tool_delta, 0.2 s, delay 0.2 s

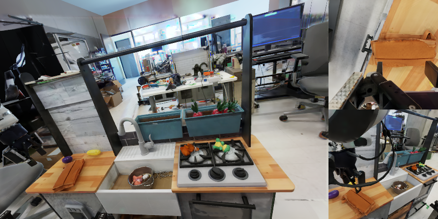R -617 291 446, 17 99 4, -26 1 97, 66. Camera 453, -8 38 92, 98 21 0

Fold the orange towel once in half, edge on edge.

done
